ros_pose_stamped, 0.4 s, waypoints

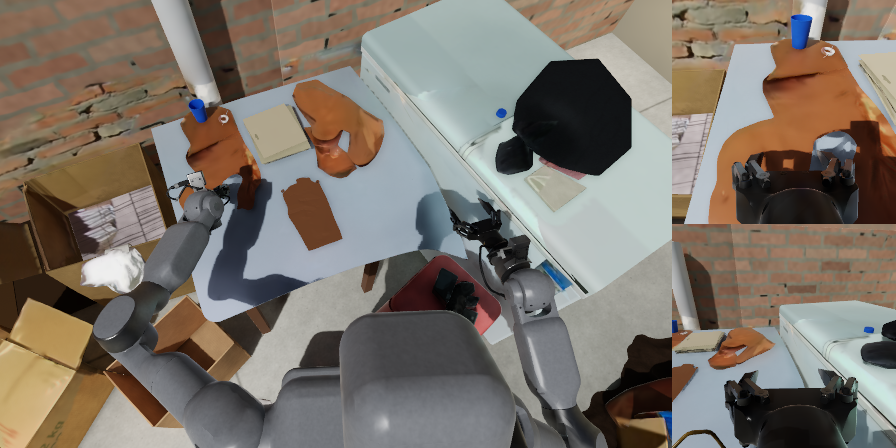R 540 -328 201, 92 25 -29, 26 -96 1, 88. L 725 424 14, 64 19 -74, 32 -95 3, 79. Camera 8 52 1175, 45 -3 -89, -4 -100 1
right_pose: {position: {x: 0.5400, y: -0.3277, z: 0.2009}, orientation: {x: -0.796, y: -0.108, z: -0.590, w: 0.077}}
right_gripper: {position: 0.0877}
left_pose: {position: {x: 0.7248, y: 0.4242, z: 0.0138}, orientation: {x: -0.920, y: -0.155, z: -0.357, w: 0.043}}
left_gripper: {position: 0.0794}

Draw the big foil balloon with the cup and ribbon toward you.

right_gripper: {position: 0.0878}
left_pose: {position: {x: 0.7198, y: 0.4230, z: 0.0044}, orientation: {x: -0.922, y: -0.154, z: -0.352, w: 0.046}}
left_gripper: {position: 0.0788}
